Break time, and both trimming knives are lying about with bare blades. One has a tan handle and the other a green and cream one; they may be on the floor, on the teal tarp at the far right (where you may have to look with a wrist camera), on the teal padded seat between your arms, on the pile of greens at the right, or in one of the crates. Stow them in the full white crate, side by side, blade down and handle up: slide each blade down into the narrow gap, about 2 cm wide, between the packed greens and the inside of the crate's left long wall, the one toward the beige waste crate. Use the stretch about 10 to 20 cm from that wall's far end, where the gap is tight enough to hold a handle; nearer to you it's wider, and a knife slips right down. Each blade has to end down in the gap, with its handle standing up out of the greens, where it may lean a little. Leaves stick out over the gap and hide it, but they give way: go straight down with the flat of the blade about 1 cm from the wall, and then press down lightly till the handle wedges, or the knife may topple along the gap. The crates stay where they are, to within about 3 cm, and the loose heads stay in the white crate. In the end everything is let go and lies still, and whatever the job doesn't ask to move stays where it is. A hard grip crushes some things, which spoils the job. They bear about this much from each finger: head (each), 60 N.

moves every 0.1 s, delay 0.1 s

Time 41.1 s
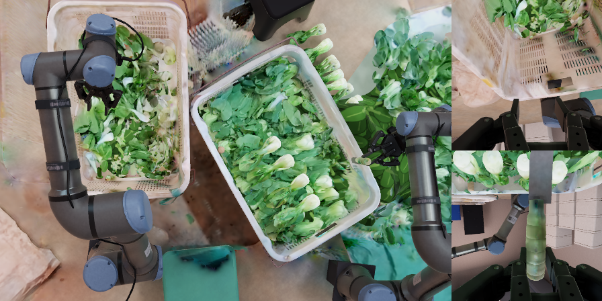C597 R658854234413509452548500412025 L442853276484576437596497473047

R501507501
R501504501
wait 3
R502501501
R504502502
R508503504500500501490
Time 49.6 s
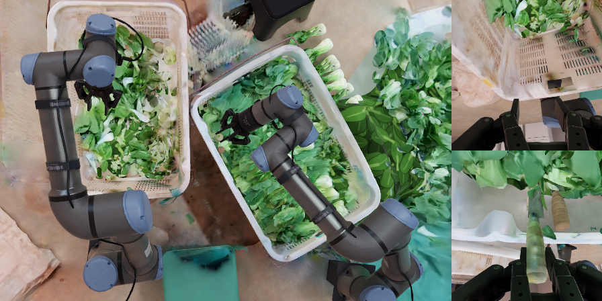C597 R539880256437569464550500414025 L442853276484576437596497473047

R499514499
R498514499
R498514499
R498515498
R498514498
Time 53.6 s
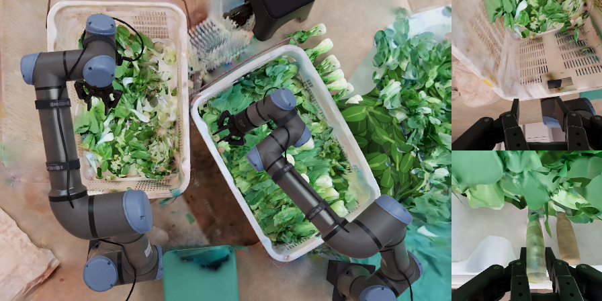C597 R537893255438569463551500414027 L442853276484576437596497473047

hold
R503498502
R505496503
R511488506
R515481508
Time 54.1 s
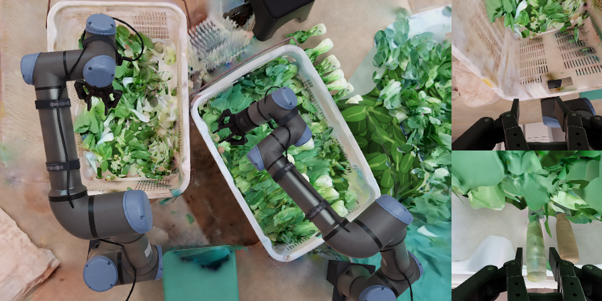C597 R538892256438569463551500414034 L442853276484576437596497473047

R520468512
R522461513
R523453513
R522450512
R517459509500500500514
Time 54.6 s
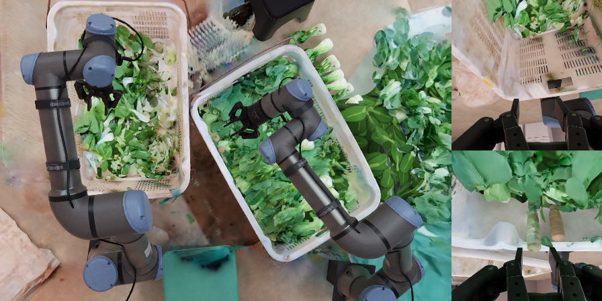C597 R547877261438569463551500414034 L442853276484576437596497473047

R512470506500500500514
R506486502500500500513
R502492501
R500498500
R500498499
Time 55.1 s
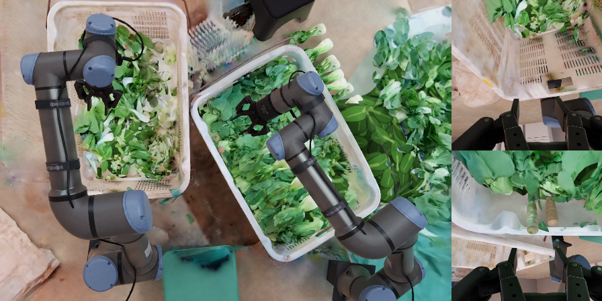C597 R551868264438569463551500414048 L442853276484576437596497473047

hold
hold
hold
hold
hold
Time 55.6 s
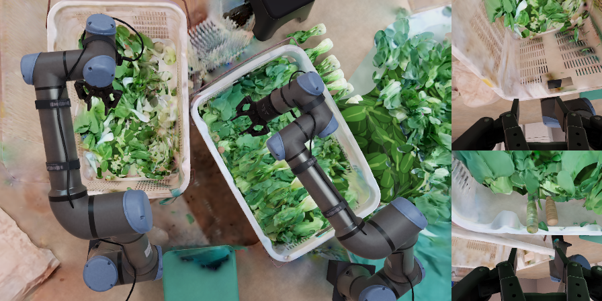C597 R551868264438569463551500414048 L442853276484576437596497473047

hold
hold
hold
hold
hold
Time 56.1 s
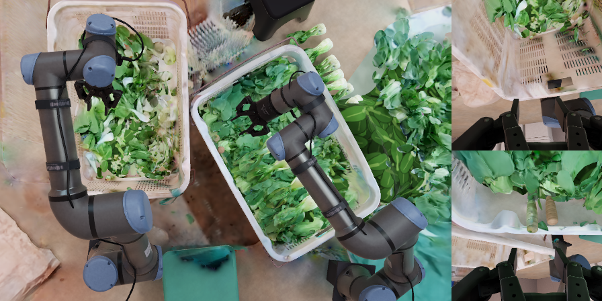C597 R551867264438569463551500414048 L442853276484576437596497473047

hold
hold
hold
hold
hold
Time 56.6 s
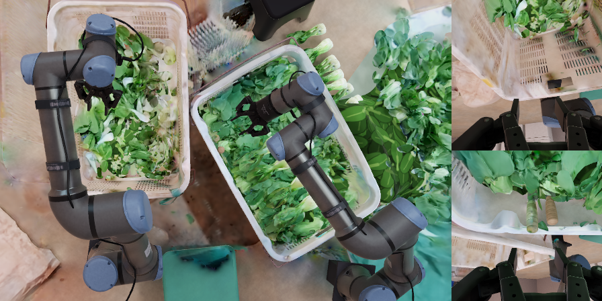C597 R551868264438569463551500414048 L442853276484576437596497473047

done
